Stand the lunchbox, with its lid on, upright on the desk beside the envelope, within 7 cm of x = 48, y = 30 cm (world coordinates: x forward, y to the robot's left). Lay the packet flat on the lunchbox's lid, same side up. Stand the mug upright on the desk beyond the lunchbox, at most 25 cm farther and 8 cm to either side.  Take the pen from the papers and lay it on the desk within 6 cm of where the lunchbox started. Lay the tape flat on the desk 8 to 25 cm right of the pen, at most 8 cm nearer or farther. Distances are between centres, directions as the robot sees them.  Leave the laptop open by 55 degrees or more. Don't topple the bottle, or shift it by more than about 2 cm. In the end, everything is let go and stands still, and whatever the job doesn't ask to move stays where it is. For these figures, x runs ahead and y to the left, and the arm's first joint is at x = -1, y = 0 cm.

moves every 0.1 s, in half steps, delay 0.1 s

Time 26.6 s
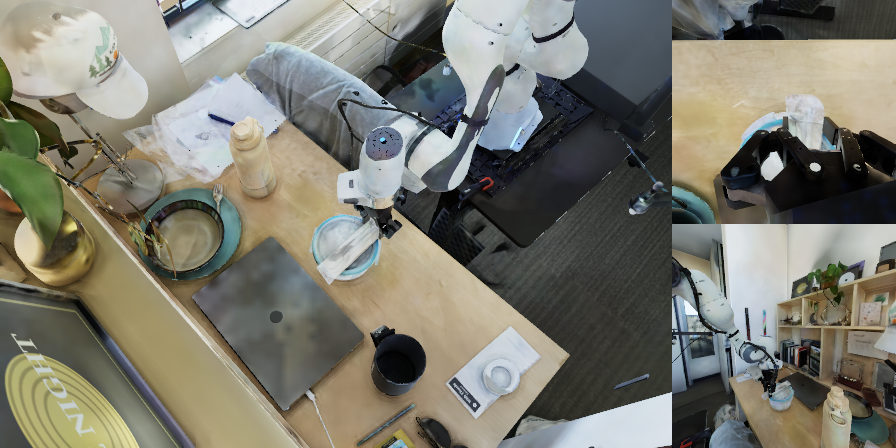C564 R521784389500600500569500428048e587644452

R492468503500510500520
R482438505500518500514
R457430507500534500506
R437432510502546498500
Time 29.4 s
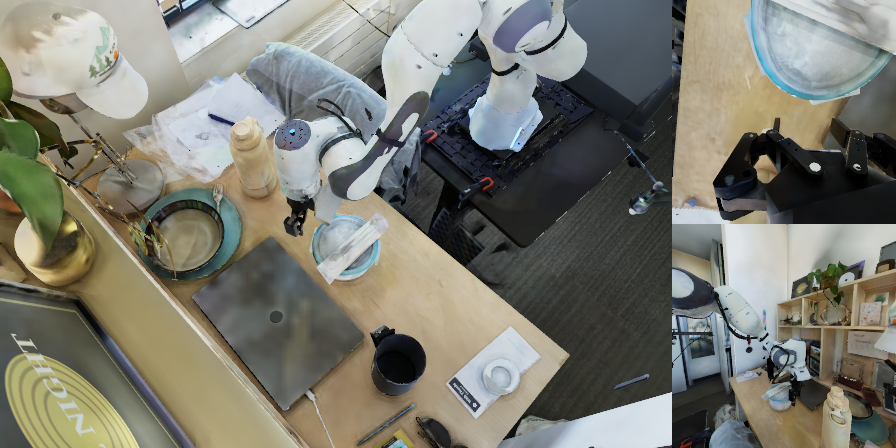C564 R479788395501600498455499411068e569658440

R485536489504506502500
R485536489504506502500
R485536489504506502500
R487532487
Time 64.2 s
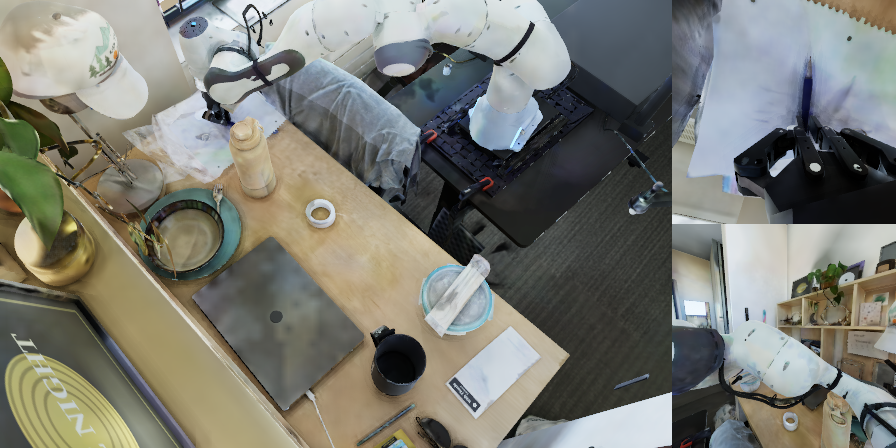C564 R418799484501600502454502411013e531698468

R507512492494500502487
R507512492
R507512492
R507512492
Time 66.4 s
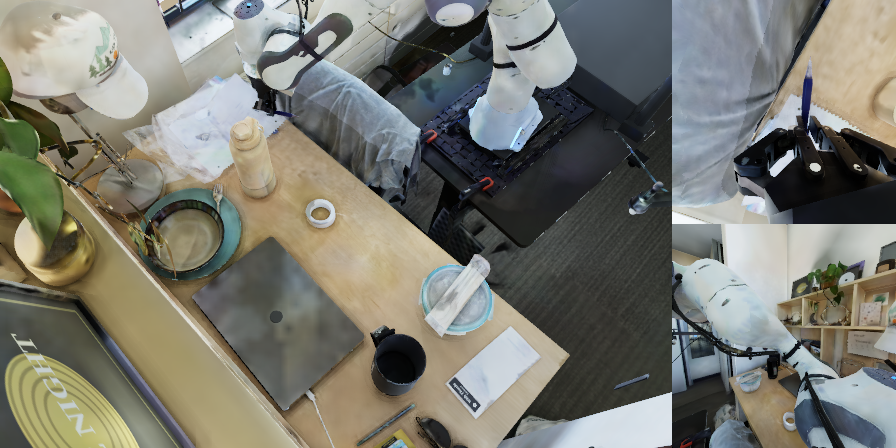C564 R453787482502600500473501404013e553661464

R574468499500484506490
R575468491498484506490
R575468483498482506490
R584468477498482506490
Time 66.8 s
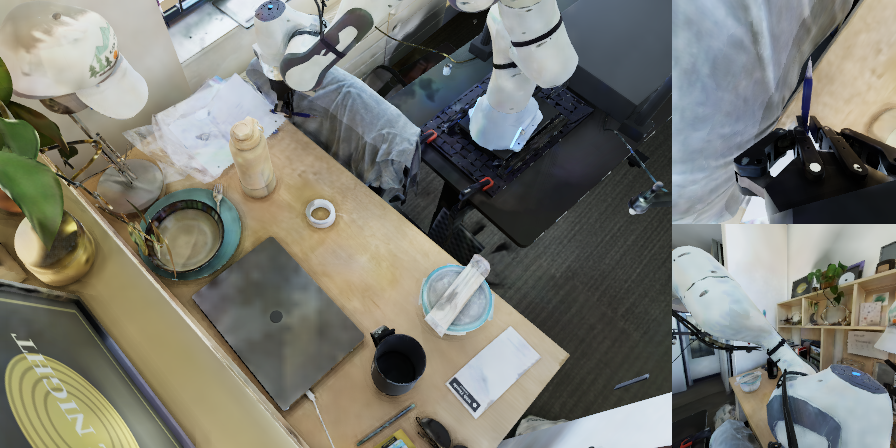C564 R466787480503600500480501402013e562654465

R563468484500486506490
R558468472500486506490
R555468459500484506490
R558472448500484506490
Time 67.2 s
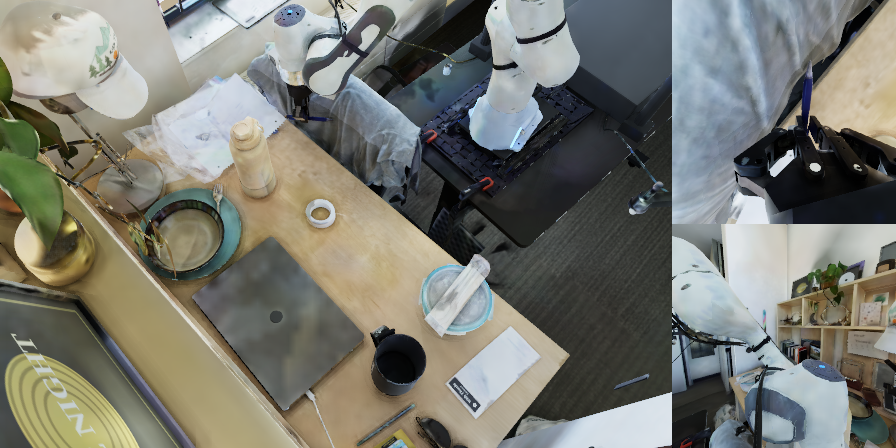C564 R477786475503600500487501401013e569649466

R543472461500490506490
R537472452497490508490
R532472446497490508490
R532474434498488506490
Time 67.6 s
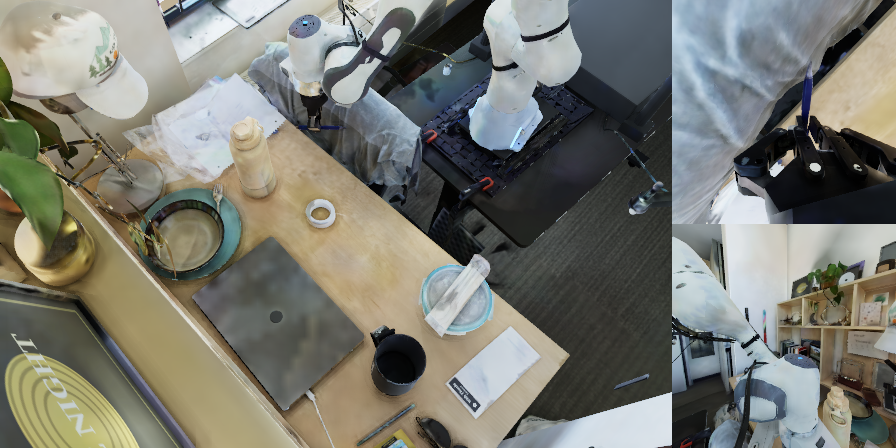C564 R485786467503600501494501400013e574646466

R522474445498492506490
R516474439500492506490
R512474435499492508490
R513474425499490508490
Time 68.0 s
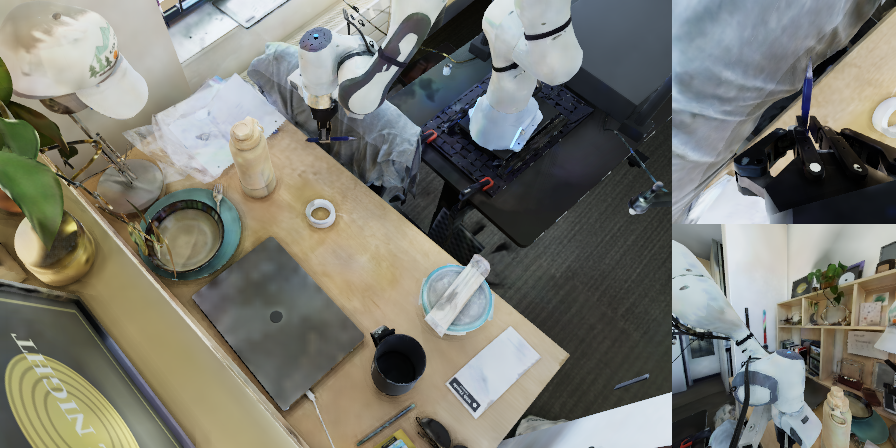C564 R491786457504600500500500400013e578644466

R506476440497492508490
R504476436498492506490
R502476434498492506490
R503476422498490506490
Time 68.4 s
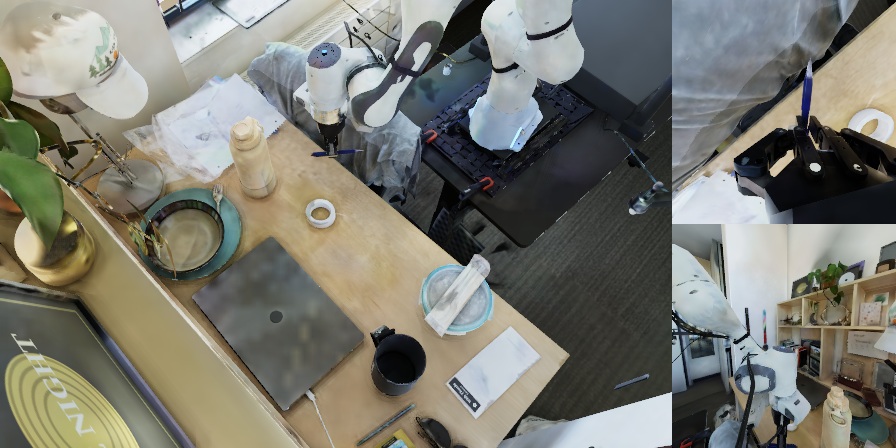C564 R495786445503600501506500400013e580644464

R498476438500492506490
R498476434500492506490
R496476432500492506490
R495476420498490506490
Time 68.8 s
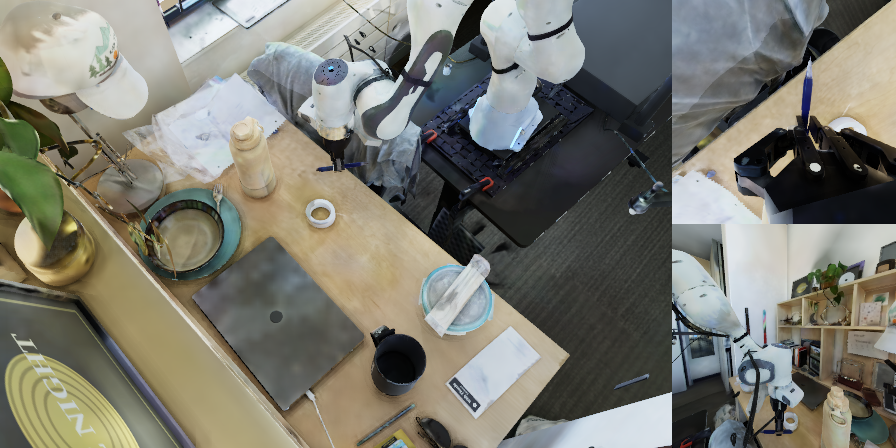C564 R499786434503600501512500401013e582644462

R488476435498492506490
R486476431498492506490
R487478427500492506490
R490480415500490506490
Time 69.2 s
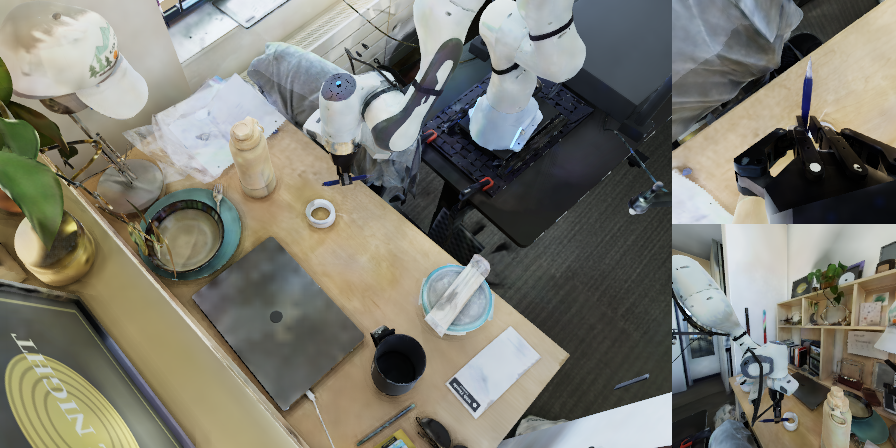C564 R503785423503600500518500402013e583644460

R486484431500492506490
R487488427500492504490
R485490425502492504490
R486490413502490504490
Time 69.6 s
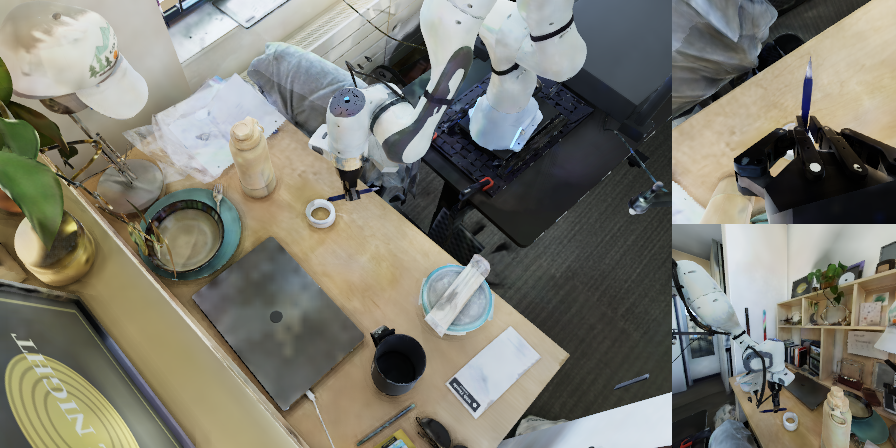C564 R506785412502600499524499403013e583644457

R483490429502492504490
R485498427502492502490
R485506425502490502490
R488512415502488502490
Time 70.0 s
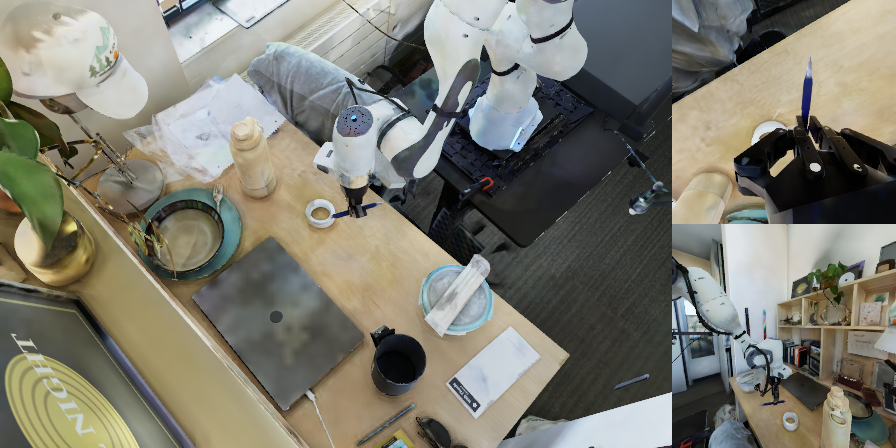C564 R508785401501600499530499404013e583645453

R484508431502492502490
R482526435502490502490
R478540442500488502490
R475548446500488502490
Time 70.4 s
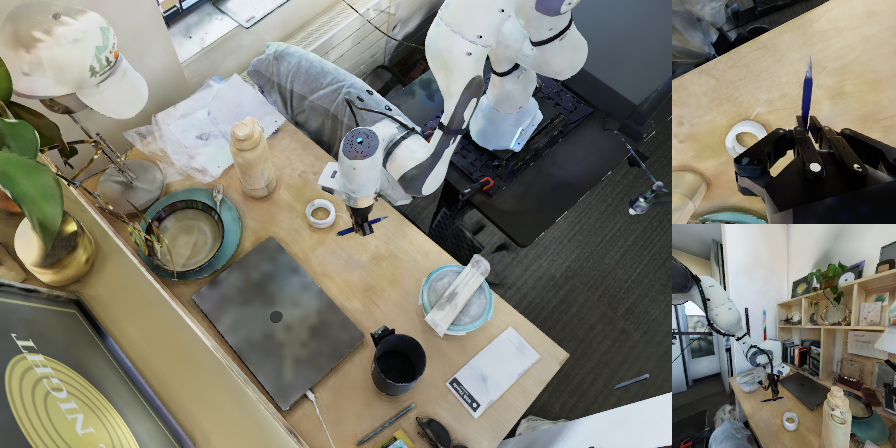C564 R511789392501600500536500407013e581648447

R473548450498488502490
R471544460498490502490
R468536470498492502490
R467528478496494504490
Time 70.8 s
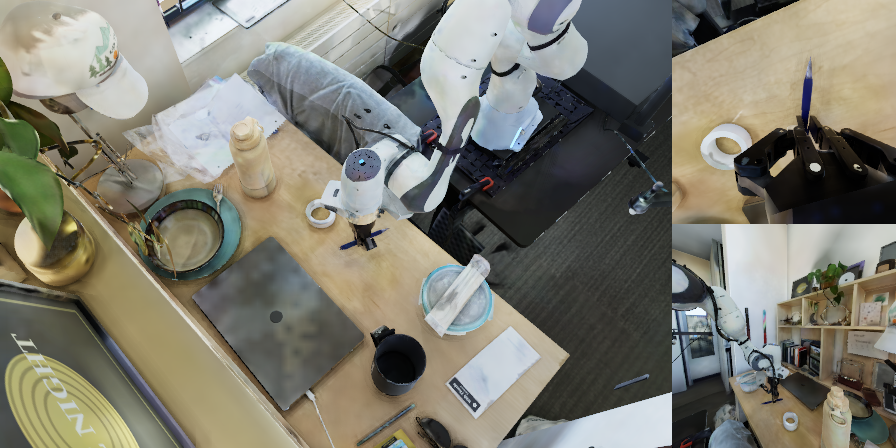C564 R512797387502600502540501408013e578652441

R467520480496494504490
R469514482494496502490
R471510482494496502490
R469510482494496502490
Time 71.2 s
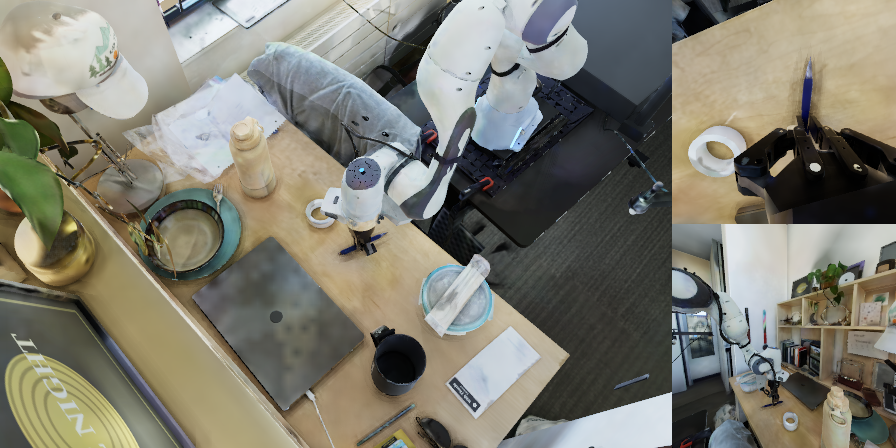C564 R512802386501600503542502409013e576655439

R469510482494498502490
R471508482
R471504482
R471500484
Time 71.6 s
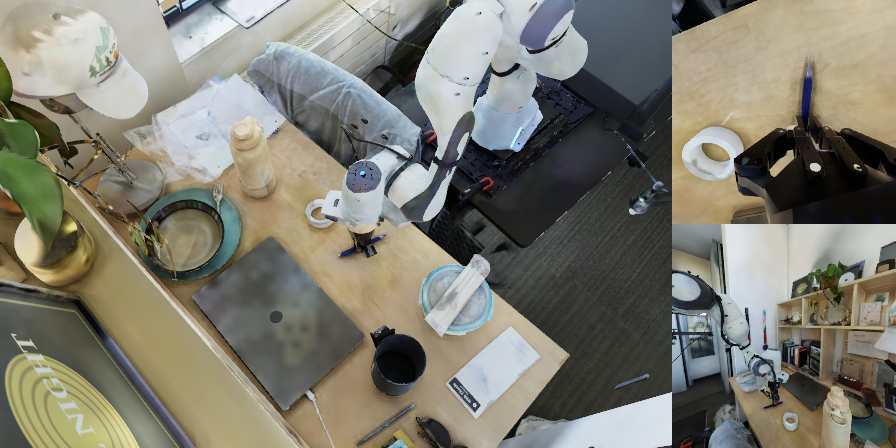C564 R512804386500600502543502410013e575656437

R471500484
R471500484
R471500486
R475500488
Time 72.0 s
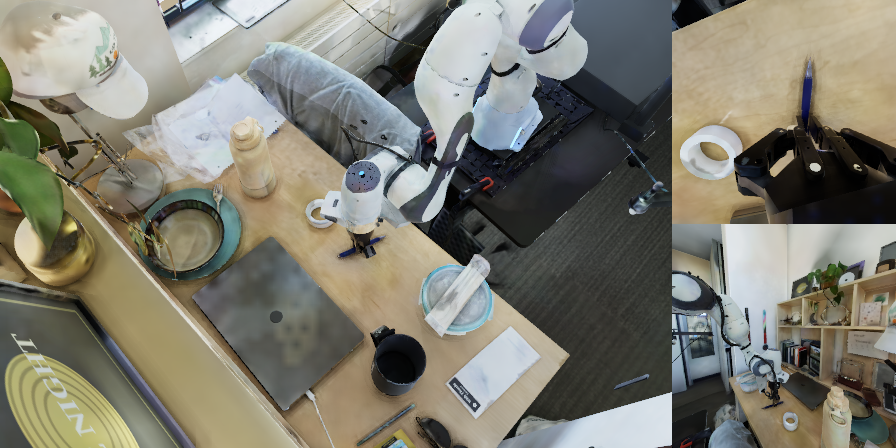C564 R511804385500600502543502410013e575656437

R482500493
R492500495
hold
hold
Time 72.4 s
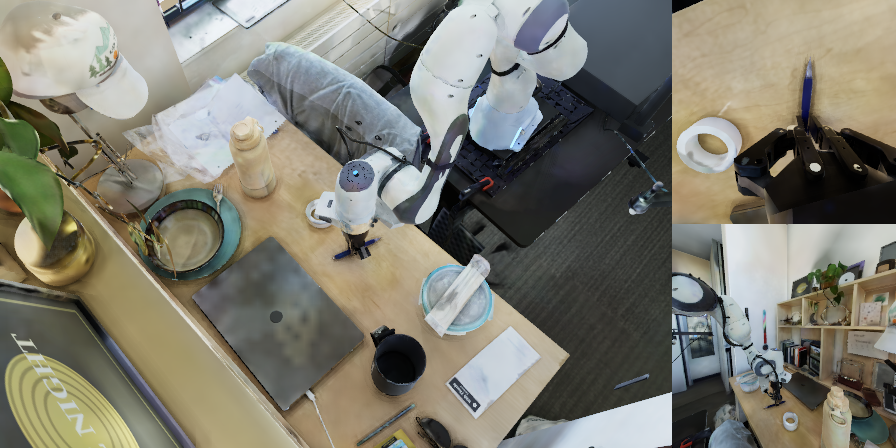C564 R508804384500600500543500410013e573658437

hold
hold
R500500500500498500523
R502498500500498500523
R493470491496494506523
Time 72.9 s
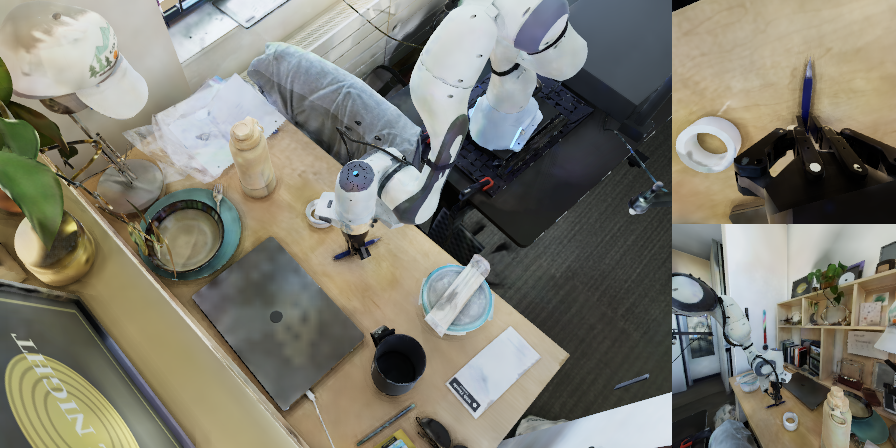C564 R508804384500600500544500410013e573658437

R483440485491490513515
R470440474484482523506
R466446470480478531500
R468466472478474535500
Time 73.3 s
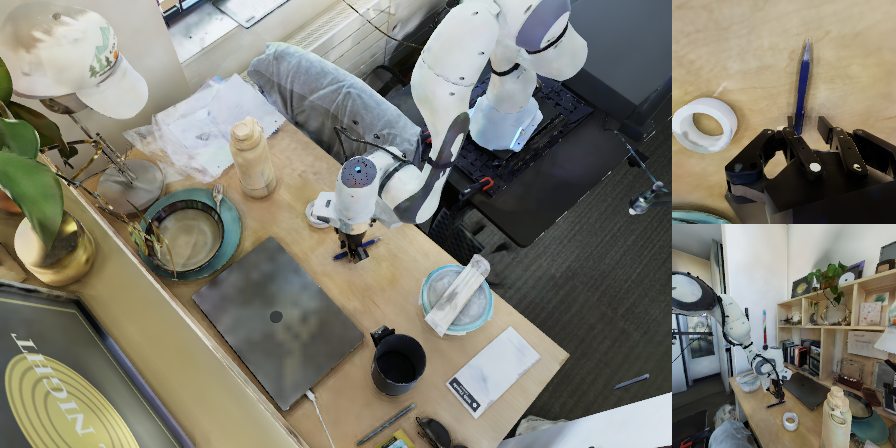C564 R505801381495600496547498412036e574657437

R472484476478472537500
R470494476478470537500
R466502474478470537500
R466514474484474529500
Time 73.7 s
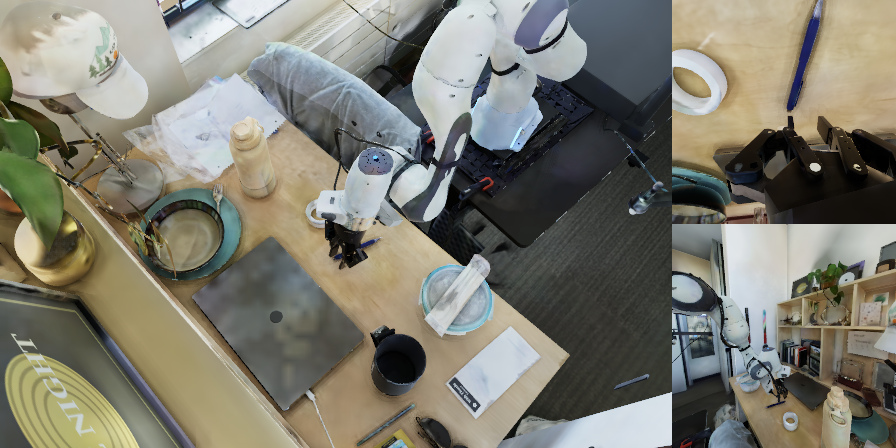C564 R497798373476595479560497420036e572658438

R468522474488478523500
R477524476493486514500
R481522477497490508500
R483516477500492504500
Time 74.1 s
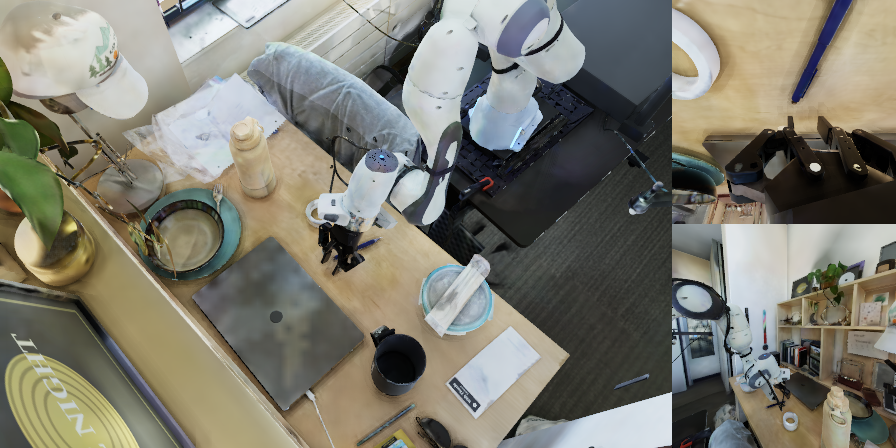C564 R493801371468590470566499425036e566662437

R483510477500494504500
R483508477500494502500
R483508479
R483508479
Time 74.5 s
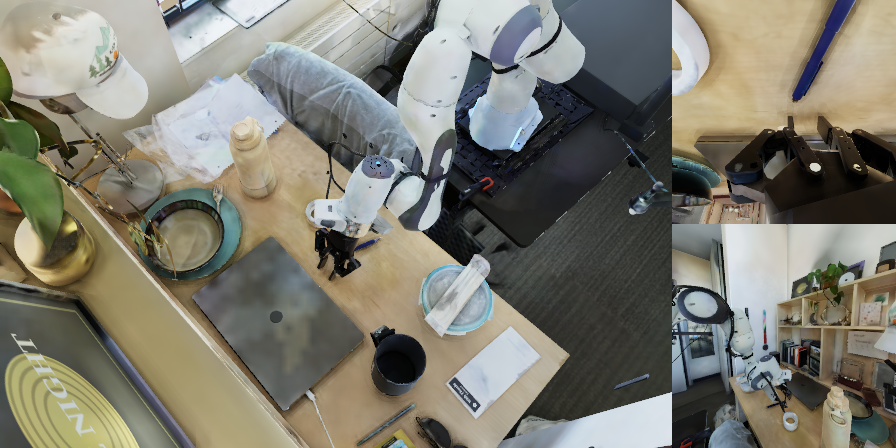C564 R491803368467590470567499425036e564665436

R483508481
R483506479
R481506479
R481506479502494500500
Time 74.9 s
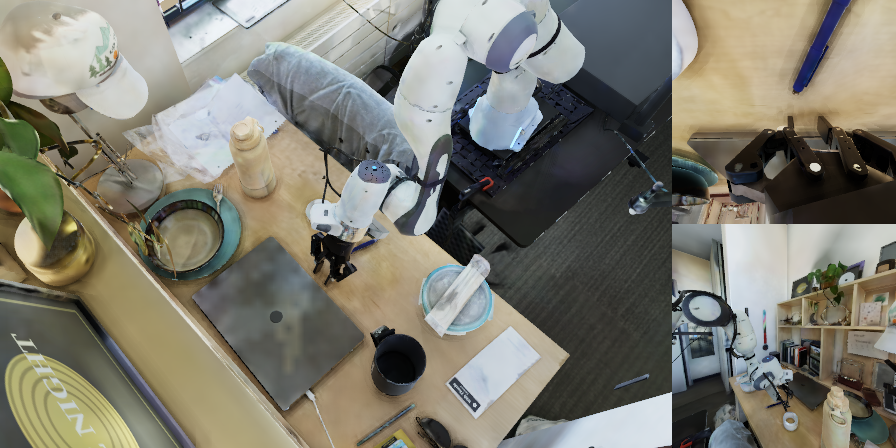C564 R488804365466589469567499426036e563668434

R483506481504494498500
R487506483504494498500
R487506483504496498500
R483506479504496498500
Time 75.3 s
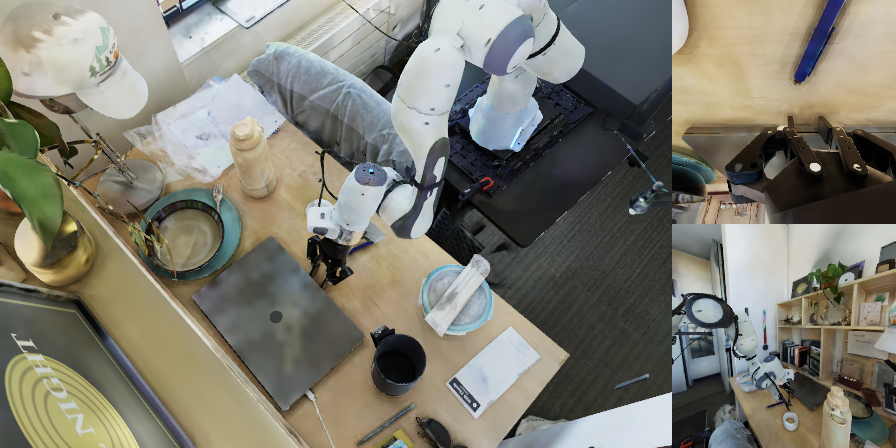C564 R486804364466588468567499426036e562669434

R479506477504496498500
R478506474
R478506474
R478506474
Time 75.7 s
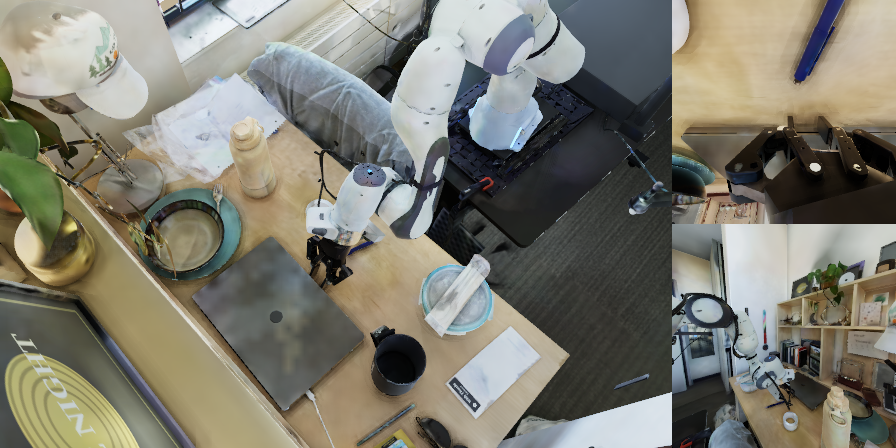C564 R486804364467589469567499426036e562669434

R478506474
R478506474
R478506474
R478506474
R478506474
R478506474
R478494474
R478482474
R476468472
R474456470
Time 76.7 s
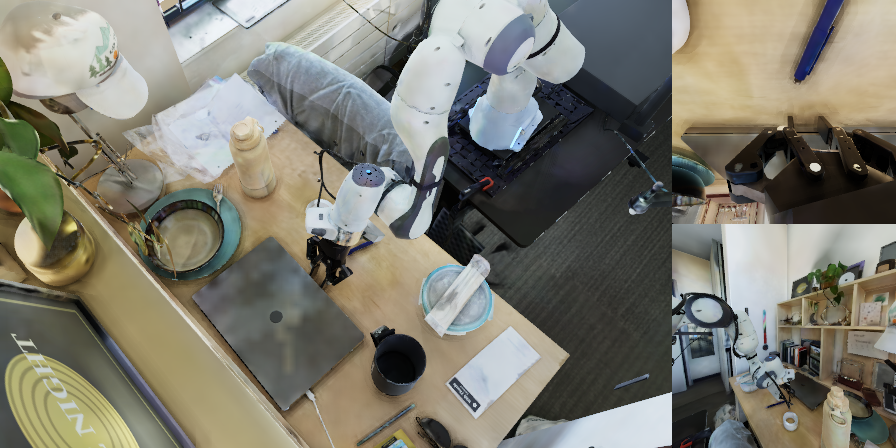C564 R486804364467589469567499426036e562669434

R470440468
R466424464
R463398459500496506500
R457374455497496508500
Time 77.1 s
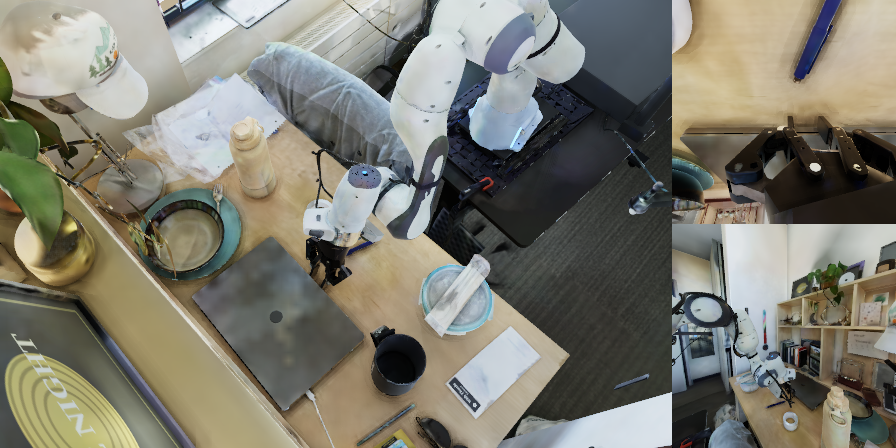C564 R486804364470591471567499426036e562668434

R447344446495496510500
R447354446495498512500
R449374449493498512500
R446366444493498514500
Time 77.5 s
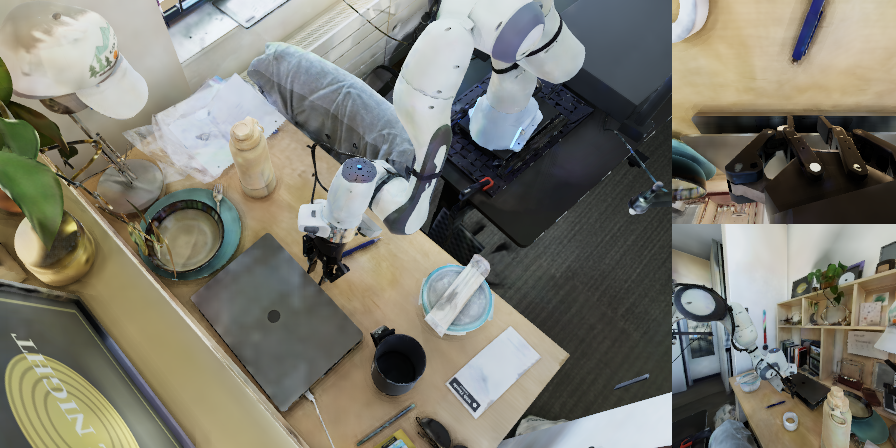C564 R485795362472592472568498426036e565663437

R436358436493498512500
R438374438495498512500
R430362431495498512500
R425362427495498512500
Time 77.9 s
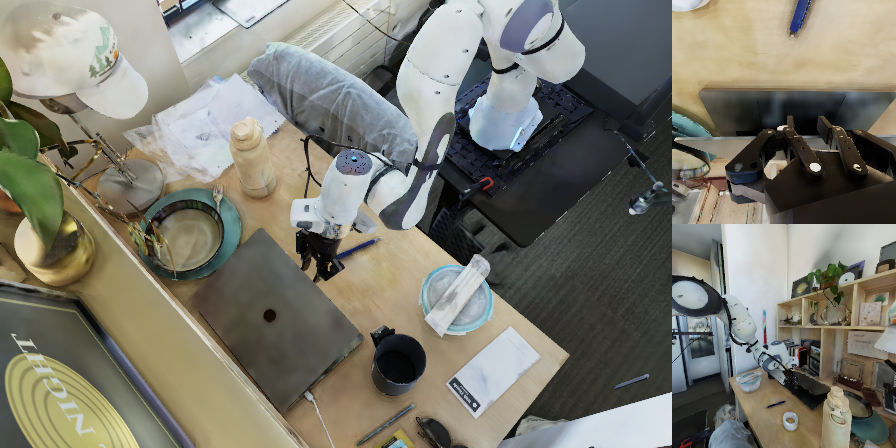C564 R481784359471591471568498427036e568660439

R421362425497500510500
R417368422499500508500
R415378422501500508500
R411392420504500506500
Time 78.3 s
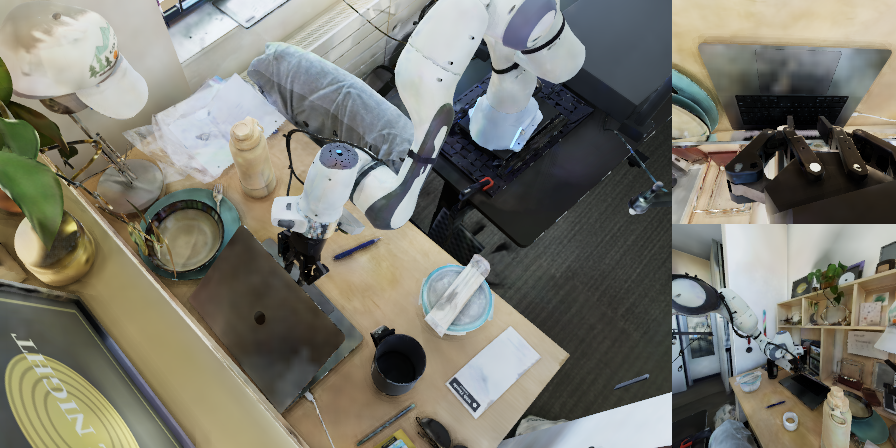C564 R473770351470590468568497427036e569659439

R407408418504502506500
R417432426504502506500
R428450439504502506500
R443468452506502506500
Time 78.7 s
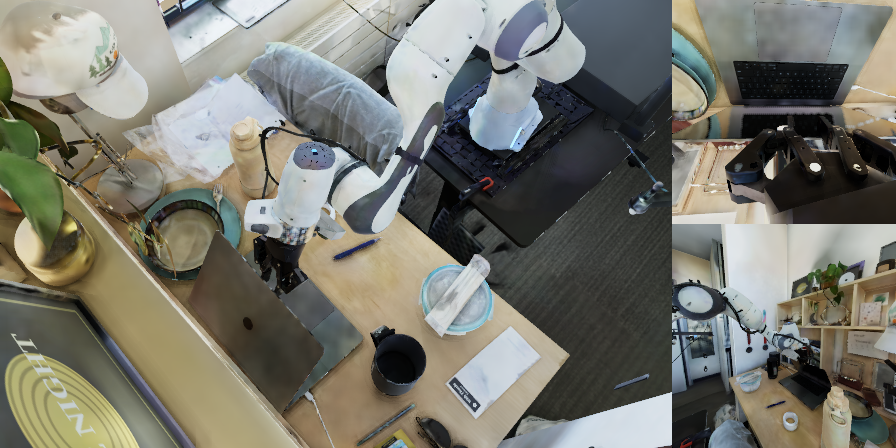C564 R463757341470589467569497428036e566663437

R454476463506502506500
R462480469506502506500
R468480476506504504500
R469478480506504504500
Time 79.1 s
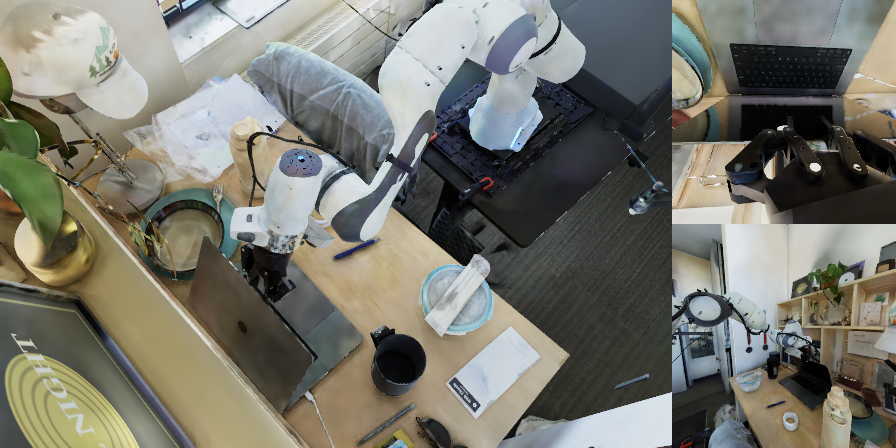C564 R458755335470589466569496428036e563668433

R471476480506504504500
R471476482506504506500
R475478484506504506500
R479480489506502506500
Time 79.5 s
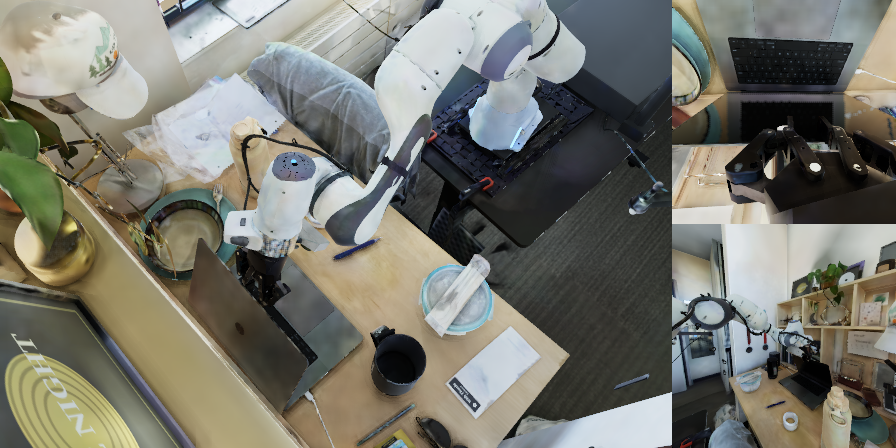C564 R456754334470589466569496428036e561670432

R484482493508502507500
R486484495508502507500
R488484497508502507500
R488484497506504506500
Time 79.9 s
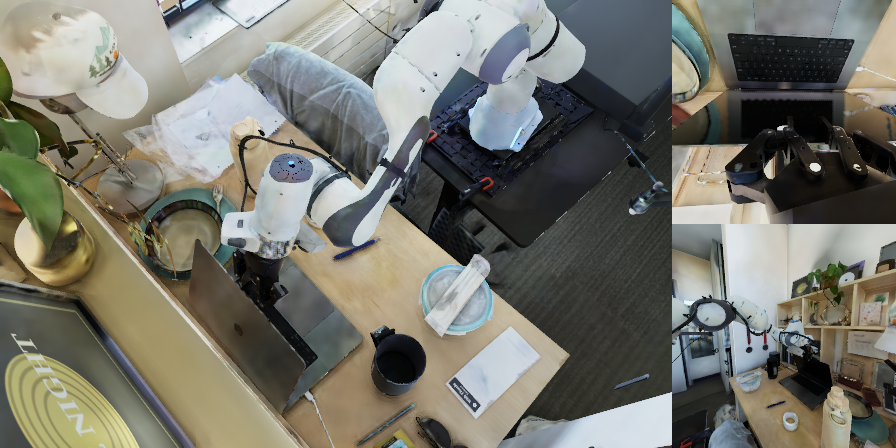C564 R455753333470589466569496428036e561672431

R488484497506504506500
R490484497506504504500
R490486497506502504500
R492486499
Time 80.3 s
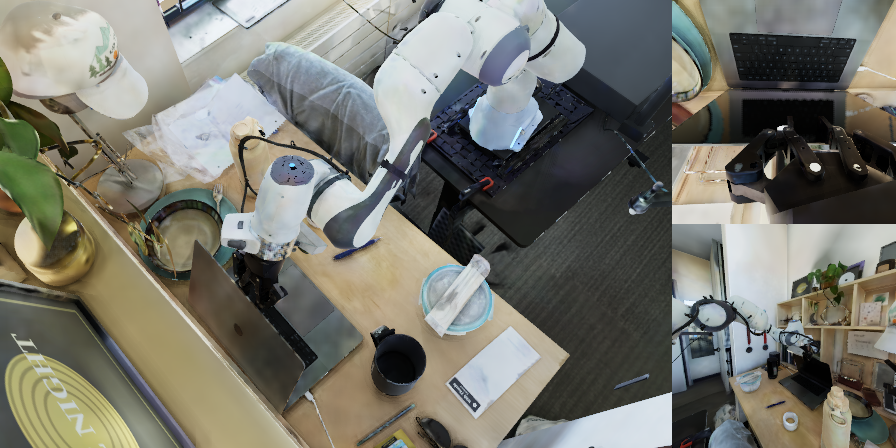C564 R454753332469589468569498428036e561672431

R494488500
R496494502
hold
hold
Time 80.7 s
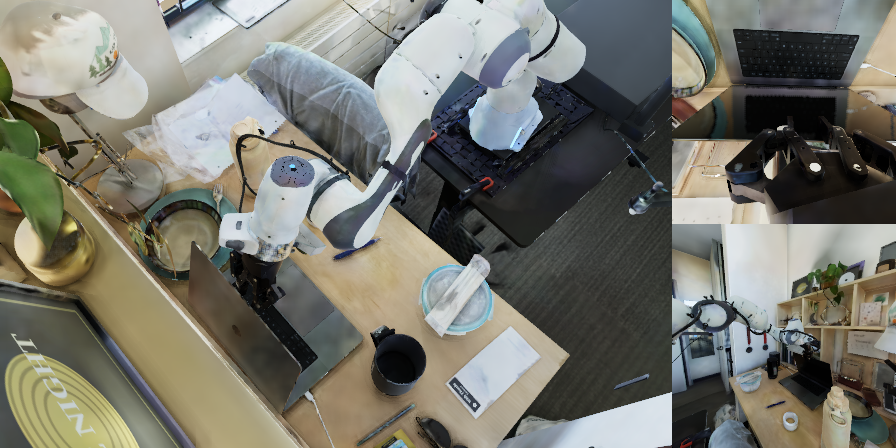C564 R453751332467589469569500427036e561672430

R502504502
R502504502
R521490521
R540476539
R557464554
R564464558
R574468563
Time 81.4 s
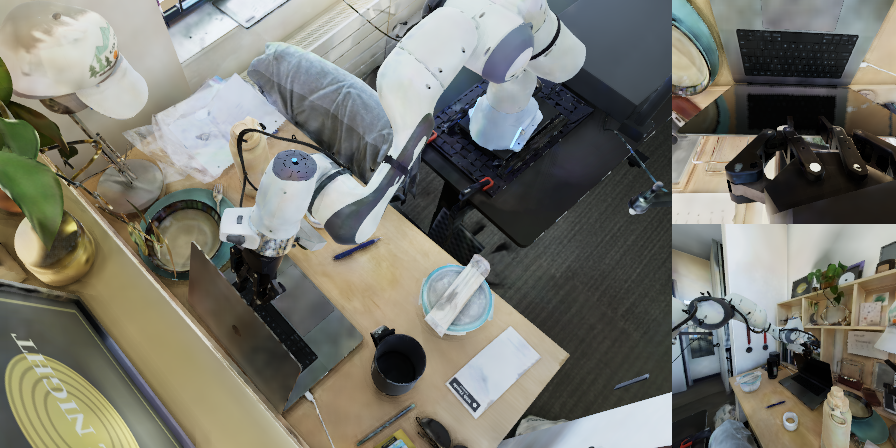C564 R454747334466589469568500427036e563670432

R574478561
R572488559
R567494552
R561498548
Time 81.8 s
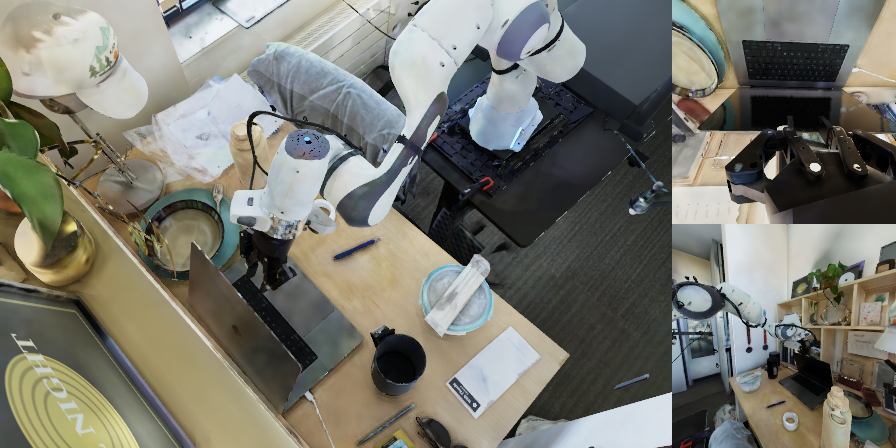C564 R459742338467589469568500427036e567662436

R555500544
R550502539
R546502535
R544502533
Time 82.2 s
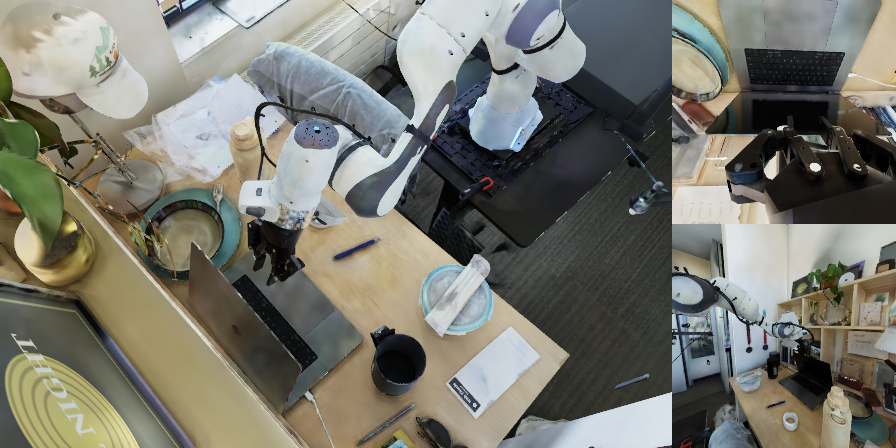C564 R463740342467589469568500427036e570658439

R544500533
R540502531
R536506526
R535508522
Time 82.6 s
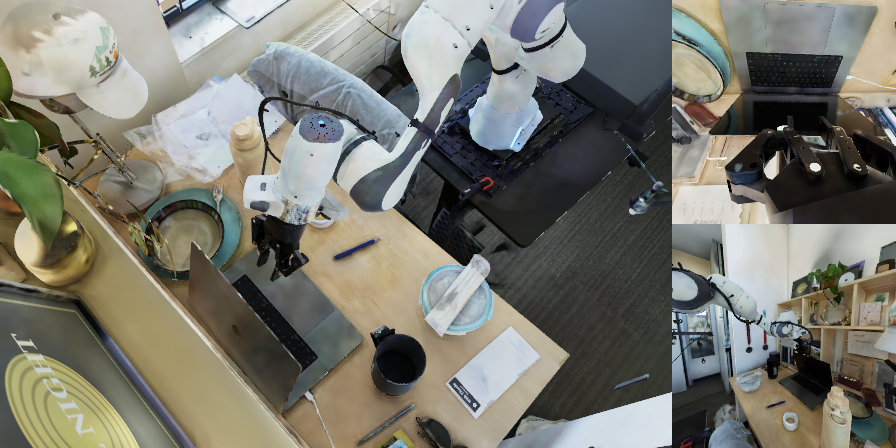C564 R465739344467589469568500427036e572656441

R531510520
R529510518
R529510518
R529512518
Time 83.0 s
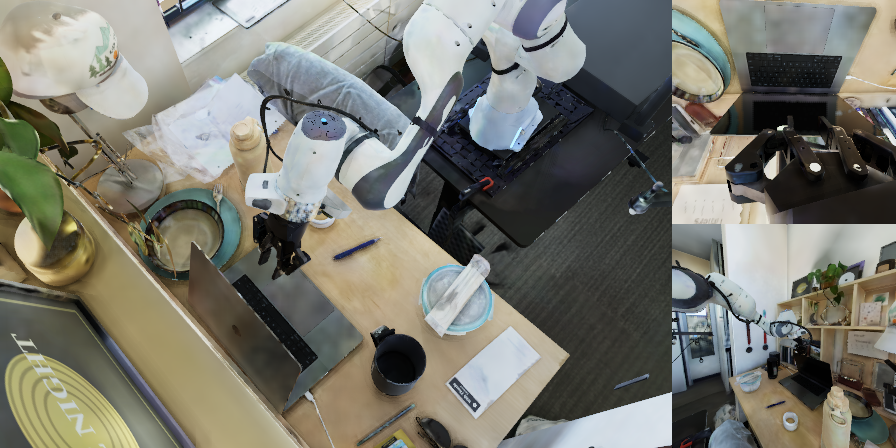C564 R465738344467589469568500427036e573655442

R525518518
R519522515
R509520511
R502514504
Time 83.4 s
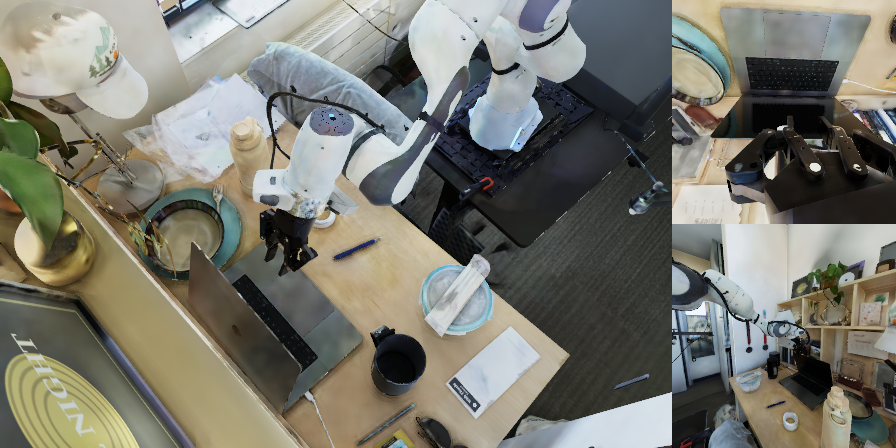C564 R468738346467589469569500427036e575653443

R498506500
R496500498
R496498496
R496498496
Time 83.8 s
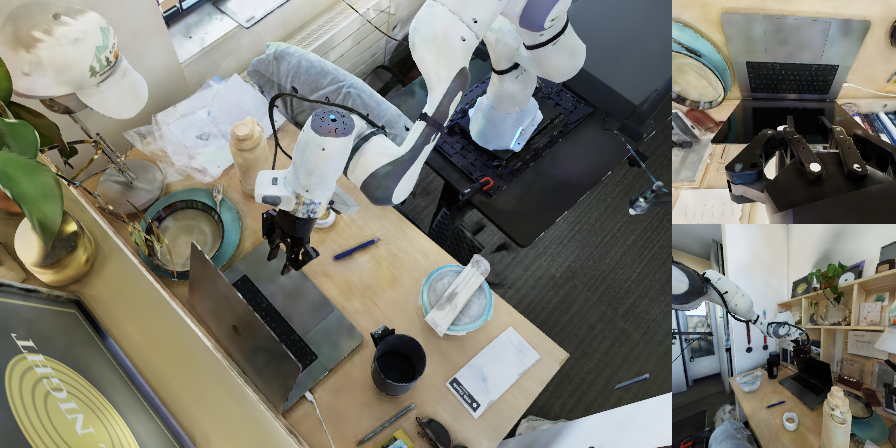C564 R469740347468589469569500427036e575653444

R496498496
R496498496
R496498496
R496498496
R496498496
R496500496
R498502498
R498504498
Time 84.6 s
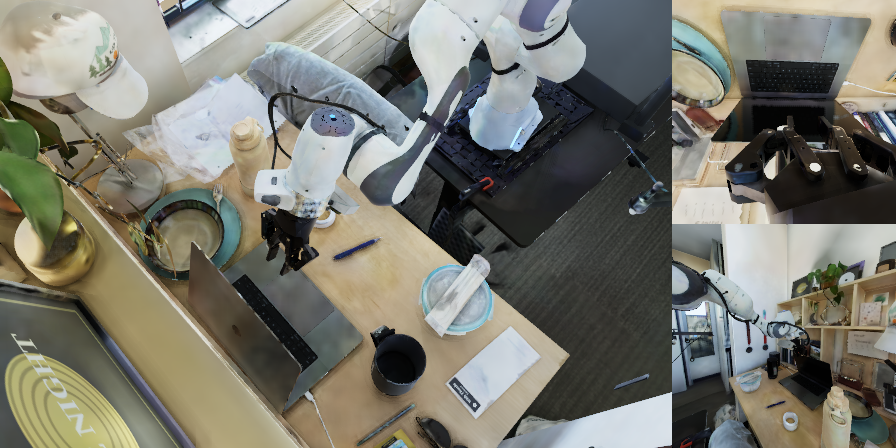C564 R469739347467589469569500427036e575653444

R498504498
R498504498
R498504498
R498504498
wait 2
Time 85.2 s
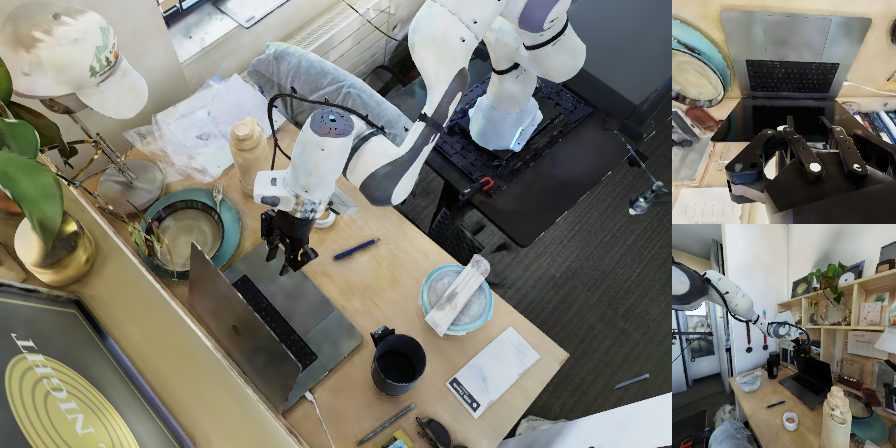C564 R469740347467589469569500427036e575653443

hold
hold
hold
hold
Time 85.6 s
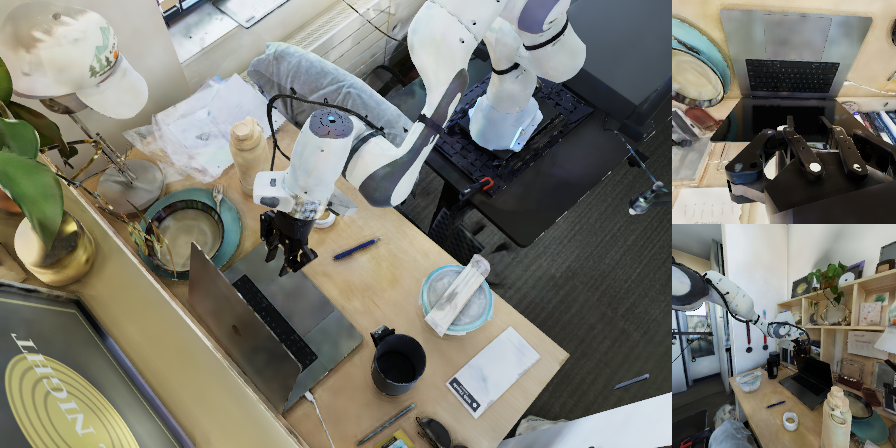C564 R468740346467589469569500427036e574653443

hold
hold
hold
hold
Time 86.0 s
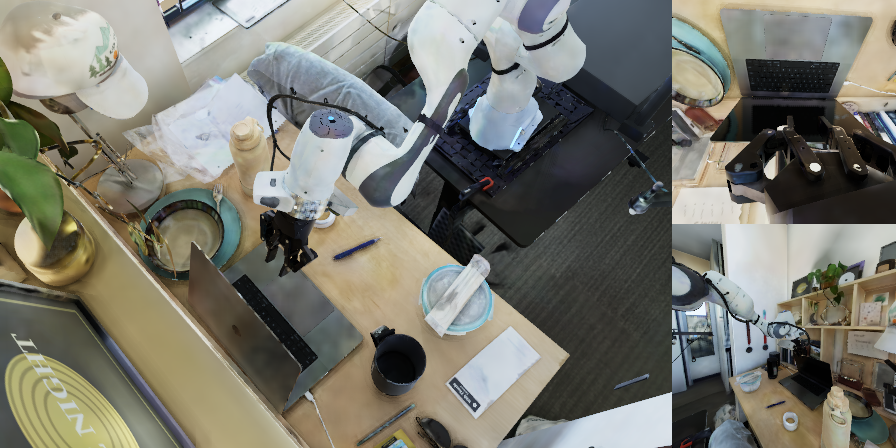C564 R468740346467589469569500427036e574653443

done
